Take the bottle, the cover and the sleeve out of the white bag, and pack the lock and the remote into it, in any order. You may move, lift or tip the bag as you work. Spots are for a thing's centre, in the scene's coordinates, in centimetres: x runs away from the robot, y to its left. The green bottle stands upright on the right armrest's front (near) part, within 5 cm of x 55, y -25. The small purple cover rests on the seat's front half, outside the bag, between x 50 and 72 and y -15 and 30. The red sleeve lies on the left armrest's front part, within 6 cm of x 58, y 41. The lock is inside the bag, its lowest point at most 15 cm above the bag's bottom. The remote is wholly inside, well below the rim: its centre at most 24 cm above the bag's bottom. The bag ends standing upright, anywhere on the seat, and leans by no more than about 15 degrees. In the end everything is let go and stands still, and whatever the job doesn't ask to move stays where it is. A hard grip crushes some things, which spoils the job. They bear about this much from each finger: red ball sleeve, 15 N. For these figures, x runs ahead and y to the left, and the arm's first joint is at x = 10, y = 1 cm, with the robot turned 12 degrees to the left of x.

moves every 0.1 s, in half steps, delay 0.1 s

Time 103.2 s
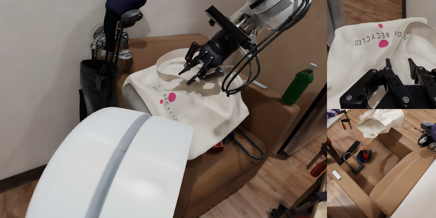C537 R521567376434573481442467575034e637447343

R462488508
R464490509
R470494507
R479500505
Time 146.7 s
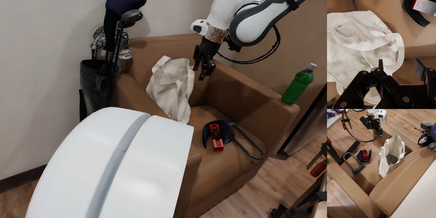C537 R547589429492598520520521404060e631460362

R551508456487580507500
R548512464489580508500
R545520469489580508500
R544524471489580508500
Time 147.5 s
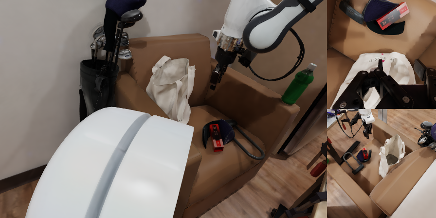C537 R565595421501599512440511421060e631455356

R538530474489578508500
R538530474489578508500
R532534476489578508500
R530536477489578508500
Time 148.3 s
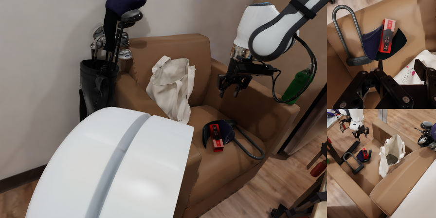C537 R579605415501600501401501489060e630457357

R508646488496516503500
R498666495497508501500
R488656501
R478638507
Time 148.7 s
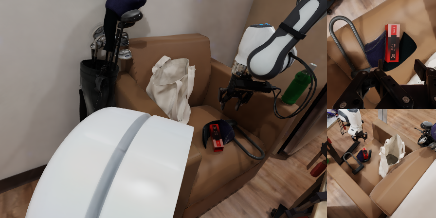C537 R584624413502600501400502497060e625465362

R470594511
R468558511
R466532510497500505500
R468518506497500505500
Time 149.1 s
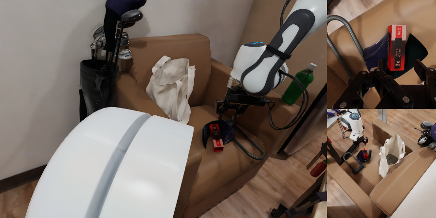C537 R584634414502600501400503497060e620473367

R471516503496500504500
R473516500496500504500
R480518499496498504500
R489516499
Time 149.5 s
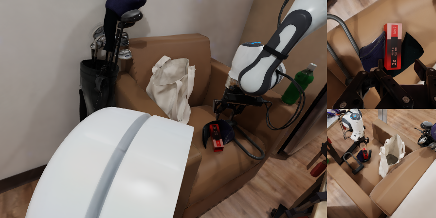C537 R581634414500600501400500498060e620474368

R497510501
R501504503
hold
R501496498
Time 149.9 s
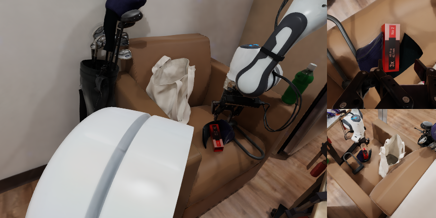C537 R580636414500600500400500497060e620476369

R502496496
R502496496
R504496497
R504496497
R504496497
R504496497
R504496497
R503496499
R503496499
R503496499
R503496499
R503496499
R503496499
R503496499
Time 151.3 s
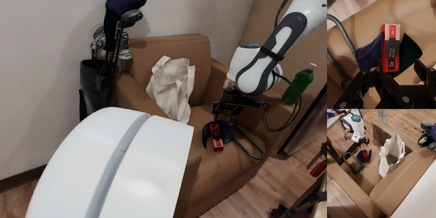C537 R580636414500600499400500496060e620476369

hold
hold
hold
hold
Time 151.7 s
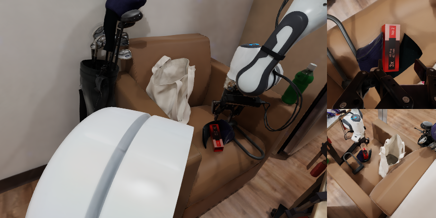C537 R581635414500600499400500496060e619476368

hold
R499516488504500496500
R498532477509502491500
R496554460516502486500
R491574446522504484500
R486574453521504486500
R487582455523504485500
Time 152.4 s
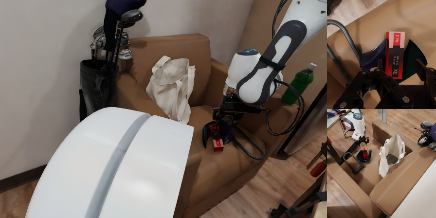C537 R581641406508600504400508496060e611479360

R489586461525504486500
R489576474524504488500
R488582480523504489500
R488584489522502491500
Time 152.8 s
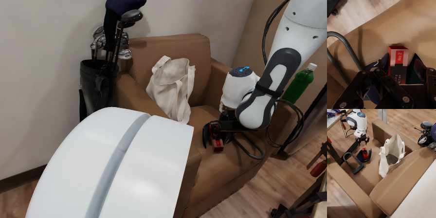C537 R582650397517598512402517498060e600487349

R488576501519502494500
R489574512514502498500
R491568522513502502500
R491562527510502503500
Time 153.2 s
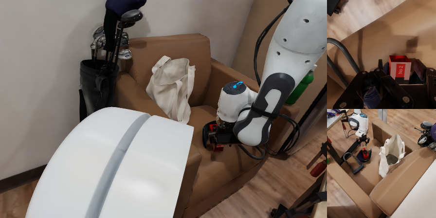C537 R582658395521596517402522500060e594496342

R492552525507500504500
R490548520506500505500
R487544516506500505500
R490542515504502504500
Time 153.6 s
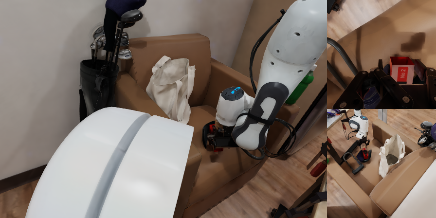C537 R583662397521596519402522500060e593500342

R495546515504502504500
R497552514
R502556514
R504554513
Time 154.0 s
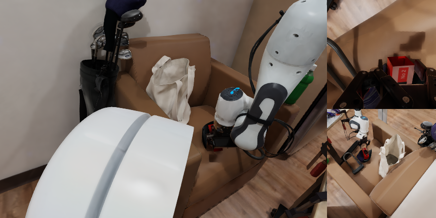C537 R581662398520596519402521499060e593501343

R508554511
R511552510
R513550509
R516548508
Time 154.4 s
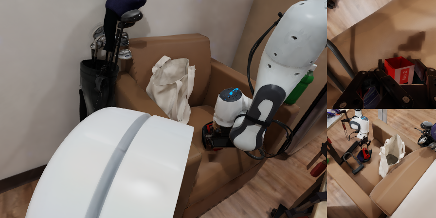C537 R582664398520596519402521499061e593503343

R506540505
R496530503
R489516499
R487504498
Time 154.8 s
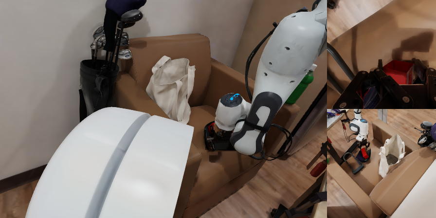C537 R584670399520596520402520501061e592507344

R490496497
R496492498
R501492498
R504492497
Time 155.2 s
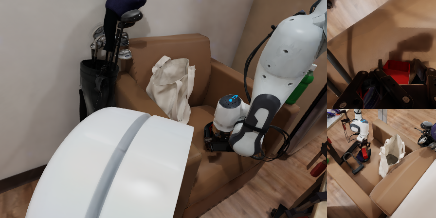C537 R582670399519596521402519501061e592509344

R504492497
R504492497
R504492497
R504494497
R504494497
R504496497
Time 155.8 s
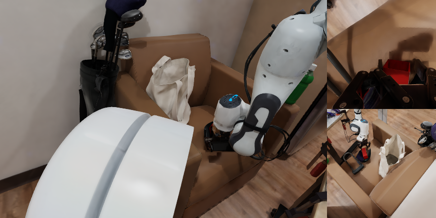C537 R582670400519596520402520501061e592508344

R504496497
hold
hold
hold
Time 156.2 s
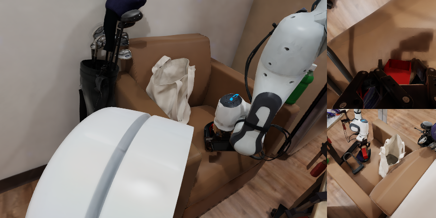C537 R582669399519596520402520501061e593507345

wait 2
R496504503501496516500
R496508504502494532500
R499510506502490544500
R506510510502488548500
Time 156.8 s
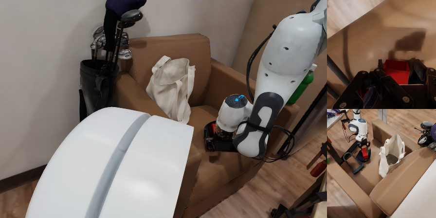C537 R580669399506597522400507500061e595508350

R510508512503490533500
R510508512503492517500
R504510506504494506500
R496510500504494502500
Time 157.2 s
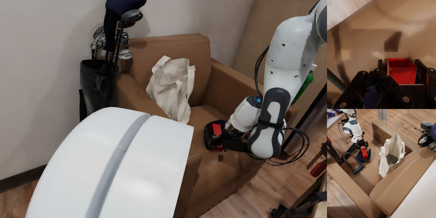C537 R582669401492597522400492499061e600508361

R496512498503492499483
R502512501504494497483
R504512504504494497486
R504510506
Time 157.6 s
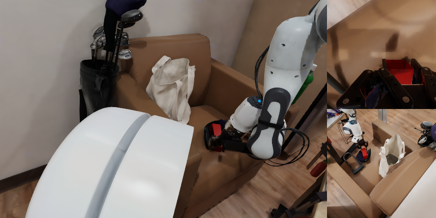C537 R581669399491597521400491496044e600509361

R504510506
R504510506
R505508507
R505508507
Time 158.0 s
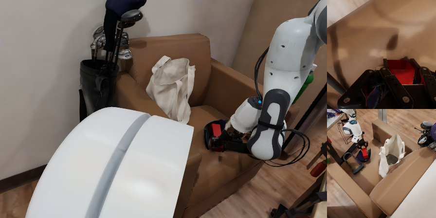C537 R581669399491597522401491495044e599509360

R505508507
R505508507
R505508507
R505508507
R505508507
R505508507
R505508507
R505508507
R505508507
R505508507
R505508507
R505508507
R505508507
R508504497
R511500488
R511500470
R511500452
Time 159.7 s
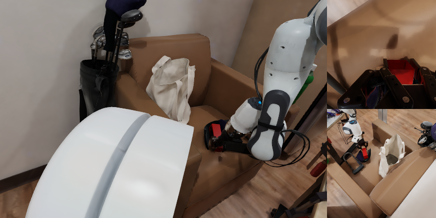C537 R581670399490597523401491495044e599510359

R511500438
R508498435
R507496445
R505494455
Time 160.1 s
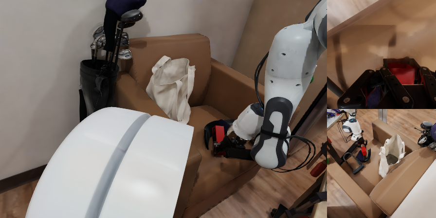C537 R582671391491597523401493492044e596511355

R505494464499508502500
R502494470499508502500
R501494471498508504500
R500494478496508503500
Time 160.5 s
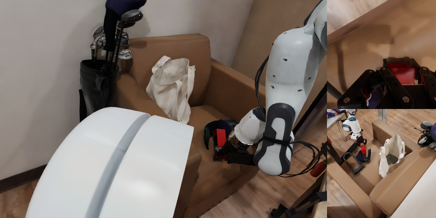C537 R582671387491597524401493492044e595511352

R502498483496508503500
R501502489499508502500
R501508489499508502500
R501508489497508501500
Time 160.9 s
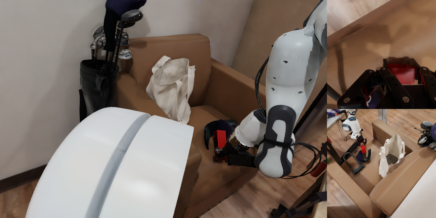C537 R582672386491597524401493492044e594512351

R500506491496508503500
R499504493496508503500
R500504496496508503500
R500502496496508503500
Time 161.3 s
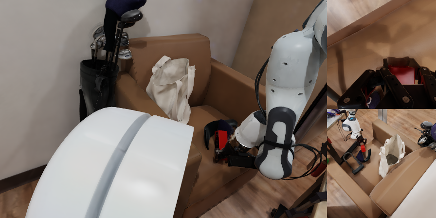C537 R582672385491597524401493492044e594513350

R500502496496508503500
R500502496497506501500
R500502496
hold
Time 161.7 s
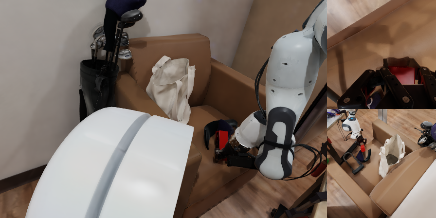C537 R582673385491597524400492495044e594513350

hold
hold
hold
hold
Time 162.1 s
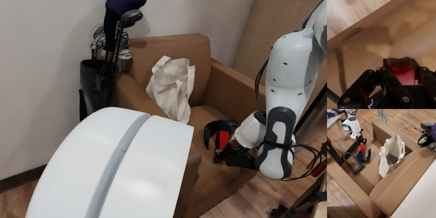C537 R582673385491597523400492496044e594513351

hold
R500496496487500498500
R499494493475498496500
R499490493464498495500
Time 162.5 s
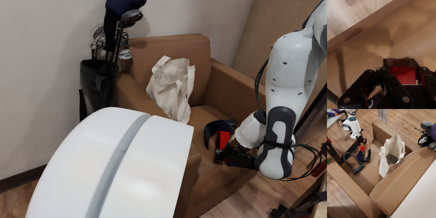C537 R583674383492598519400493496044e597512355

R497480496460500495500
R497472501460498495500
R496472500460496495500
R496474498460494495500
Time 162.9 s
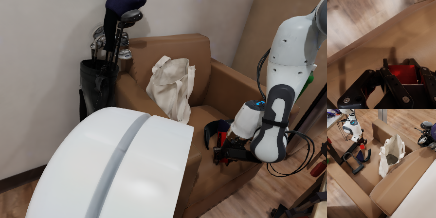C537 R583673383494600498400494499044e607507370

R496478494460494495500
R496480494460494495500
R496482494460492495500
R496486494472492497500
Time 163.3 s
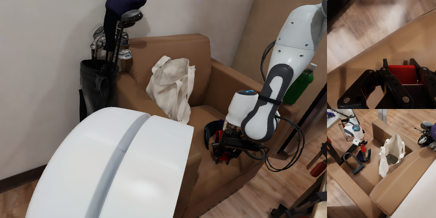C537 R583671382497597477400497500044e620505383

R496492496485494499500
R498500490496494500525
R497504483498492499525
R499504484498492499522
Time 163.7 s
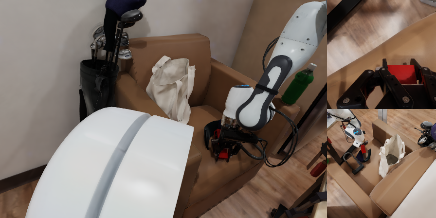C537 R582670383497596471400497500055e626505387

R501502489499492497513
R503502495
hold
hold
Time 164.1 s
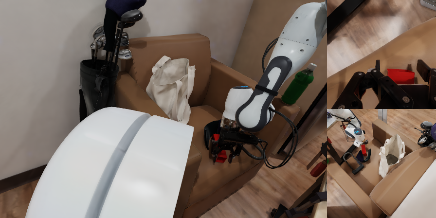C537 R581670381498595470400497498069e625505387

R504500504
R506500505
R504500504
R504498502
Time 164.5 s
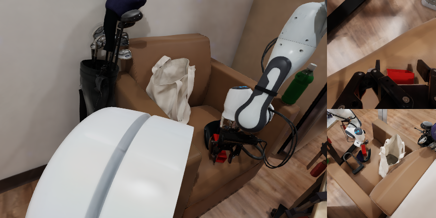C537 R582671382499596471400498497069e625505386

hold
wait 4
R499496515515504501500
R500494531531506500500
R497492541545510500500
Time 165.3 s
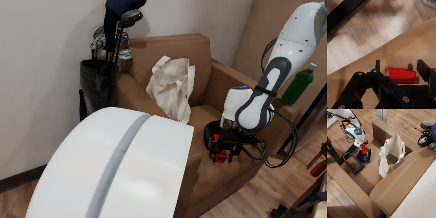C537 R582671384499597475400498496069e621505383

R496486538550512498500
R494484533543512499500
R496484534534512499500
R500488536524512501500
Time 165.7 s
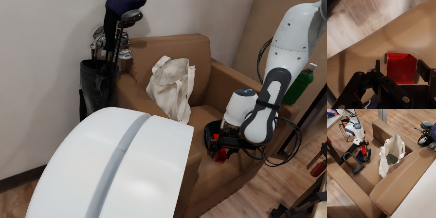C537 R581671390500600498400499498069e610504373

R507492539519512503500
R509496540516512504500
R510500539514510503500
R506504523510510503500
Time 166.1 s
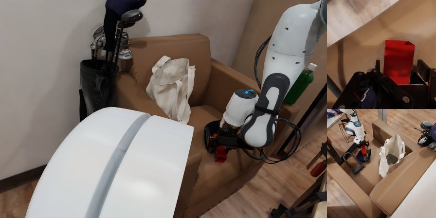C537 R581670397500600507400500500069e605504367

R502506510507508504500
R500508500504508504500
R501510498503508504500
R504512497503508504475
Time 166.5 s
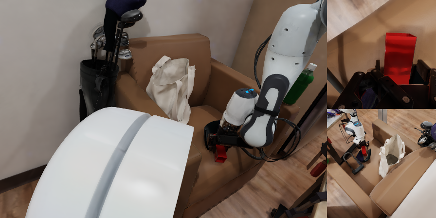C537 R581669398500600509400500500069e604504366

R505512498503506504475
R505510498501506503478
R504508497502504501488
R501504498
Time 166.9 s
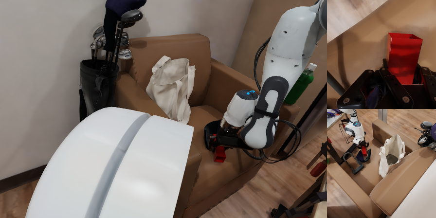C537 R581670398499599510400498503044e603505366

hold
hold
hold
hold
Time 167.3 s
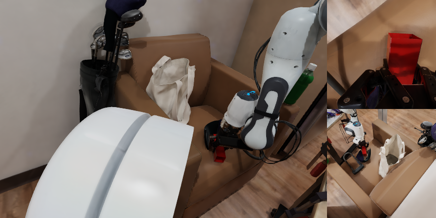C537 R581670398499599511400498504044e603505365

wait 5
R499484497
R497466496
R496448494
R495430493
R495414493
R496406494
R501422494
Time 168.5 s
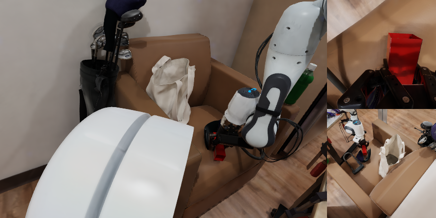C537 R579664398498599512400497503044e603501364

R506440492
R511458492
R513470493496500496500
R512474495
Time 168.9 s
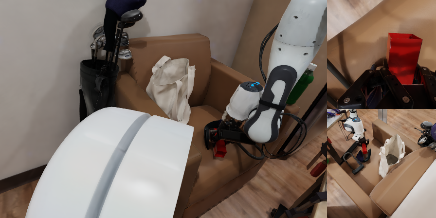C537 R579660398497599512400497503044e604496363

R508474497
R505474498
R503480499
R503488499
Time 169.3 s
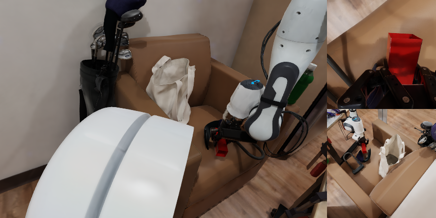C537 R580657397499599510400498504044e604493362

R503496499
hold
R499506502
R498506504
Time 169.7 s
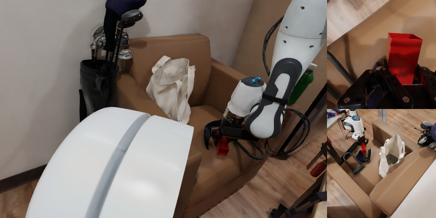C537 R580656397499599510400499504044e605491362

R498506504
R496506503
R496506503
R496506500
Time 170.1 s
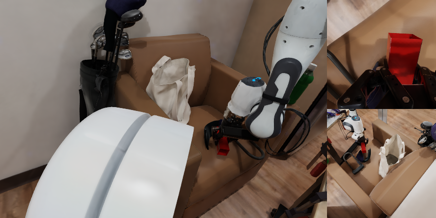C537 R581656397499599510400499504044e605492362

R494506499
R494506499
R494506499
R496506500
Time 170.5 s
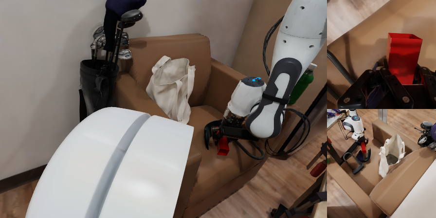C537 R580656397499600510400499503044e605492363

R497506501
R499504502
hold
hold
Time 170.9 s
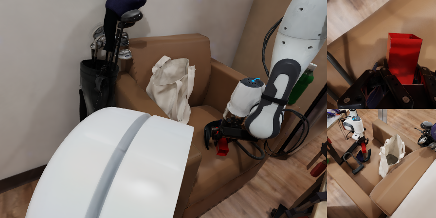C537 R580657397499600510400499503044e605492363

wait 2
R493474496500492500500
R488450492498484499500
R478408486496472496500
R475368478495462493500
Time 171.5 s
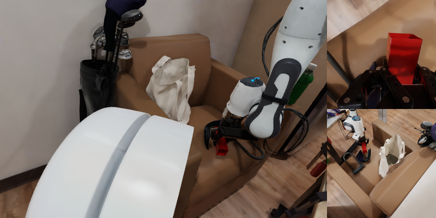C537 R578655397498599510400498496044e606489362

R476340472493456487500
R481324466493454487500
R486320461491452487500
R489324456491452487500
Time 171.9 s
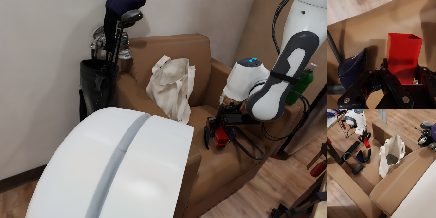C537 R570634396500600507404502473044e613474358

R477338448491450487500
R466350443493448487500
R442384428495464488500
R423414418497480492500
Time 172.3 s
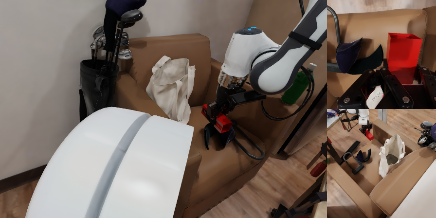C537 R562613389503600504414505450044e621460351

R405452414498490495500
R391480414
R383498412
R376508413500506496500
